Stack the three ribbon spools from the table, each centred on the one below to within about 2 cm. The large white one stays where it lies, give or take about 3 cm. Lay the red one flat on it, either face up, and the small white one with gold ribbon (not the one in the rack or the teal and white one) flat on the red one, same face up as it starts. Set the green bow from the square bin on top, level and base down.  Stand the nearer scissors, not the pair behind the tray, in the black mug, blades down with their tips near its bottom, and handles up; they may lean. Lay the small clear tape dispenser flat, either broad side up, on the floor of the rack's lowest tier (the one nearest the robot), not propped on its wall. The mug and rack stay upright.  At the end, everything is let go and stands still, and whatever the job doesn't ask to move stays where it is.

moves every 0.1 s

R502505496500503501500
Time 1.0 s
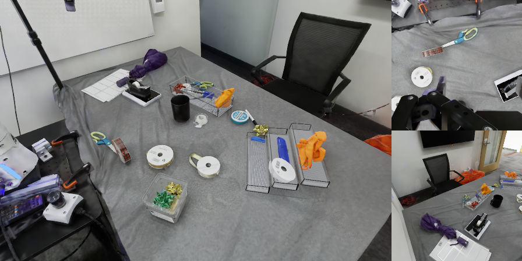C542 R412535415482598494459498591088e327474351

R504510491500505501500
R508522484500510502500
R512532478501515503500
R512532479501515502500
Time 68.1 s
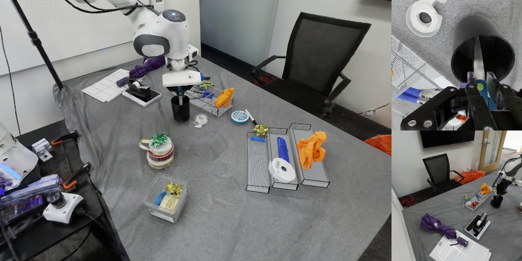C542 R477628448496597526400498491020e393497391

R498505495
R498503496
R498502497
R498501497
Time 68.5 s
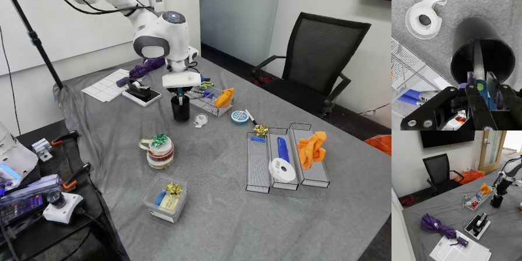C542 R477629447496597526400498491020e393497391

R498501497
R498501497
R497501496
R497501496
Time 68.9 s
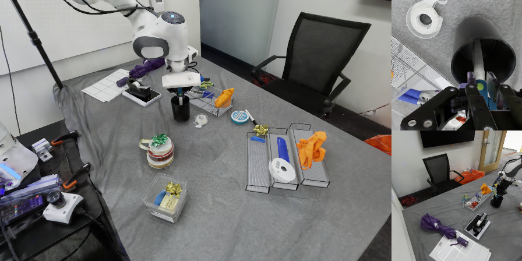C542 R477629448497596526400499491020e393497391

R498501496
R498501496500499499518
R498501496500499499518
R498501496500500499518
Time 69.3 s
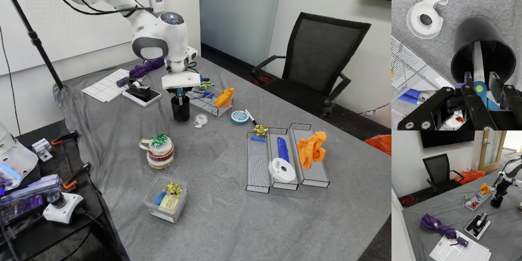C542 R477629447497596526400500491033e393497390

R498500497500500500510
R498498499
R499497501
R499496501
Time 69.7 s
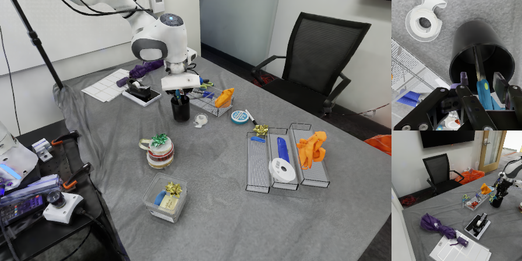C542 R477630446497597526400500491038e393497390

R499496501
R499497501
R499497500
hold
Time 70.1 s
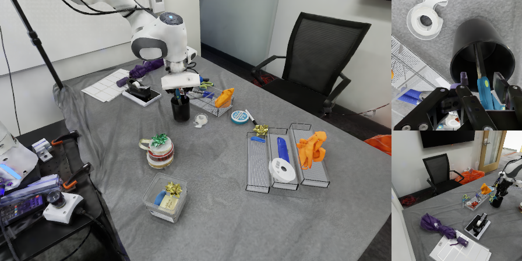C542 R477629447498596526400500490038e393497390

R499496498
R498493497
R499484494
R500476491
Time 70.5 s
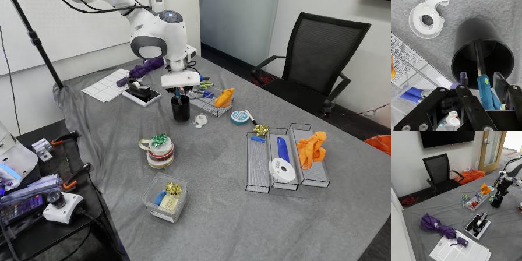C542 R478627447498596527400501491038e392496389

R509475484501495501500
R518477478503491502500
R529491474504487502536
R538504474506485503536
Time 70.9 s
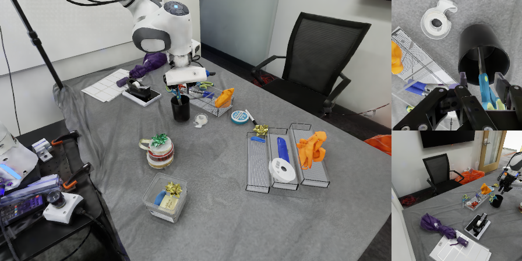C542 R482620440495595529402500482045e392494385

R541514479507485503534
R542529487507486503523
R542540494507486503514
R541546498507486503500
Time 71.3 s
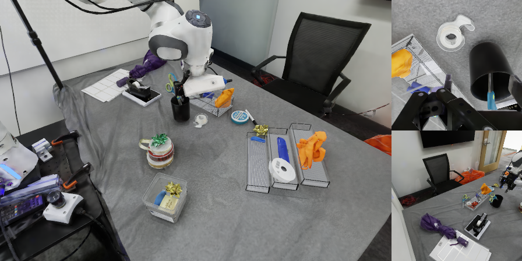C542 R491623433489593534405500469074e400501381

R532538503505490502500
R526538506504492502500
R520535508503494502500
R516533509503495502500
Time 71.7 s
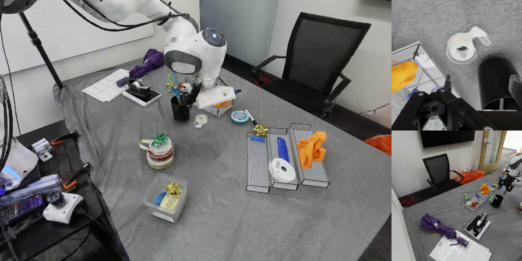C542 R497632433485592537408500461074e408510380

R515531508502496501500
R513529506502496501500
R511524504501497501500
R509521504
